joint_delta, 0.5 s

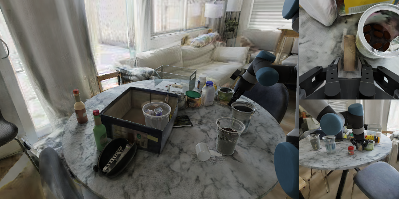R joints -234 -54 102 -146 -70 -67, 555 -386 26, 35 11 -93, 26 -97 -1, 36. Camera 107 520 520, 71 -53 -46, -61 -79 -3

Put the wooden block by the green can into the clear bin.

R500499503492501500464
